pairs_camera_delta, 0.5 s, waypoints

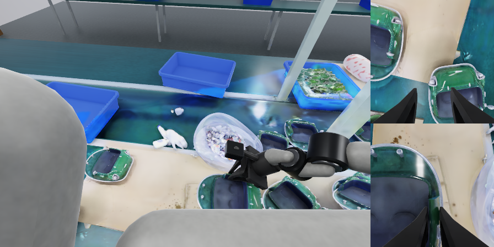R 138 153 537, -57 47 67, 20 -72 67, 14. L -352 165 507, 31 64 70, 8 72 -69, 37. Base. Camera 651, 0 -70 -72

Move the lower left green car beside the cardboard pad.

R: position x=+105 y=+62 z=-54 rotation rx=+0.4 ry=+0.4 rz=+0.5 grip=-14 | L: position x=-105 y=+19 z=+4 rotation rx=+3.0 ry=-1.1 rz=-4.5 grip=+1 | base forward=+0 left=+0 turn_left=+0.0
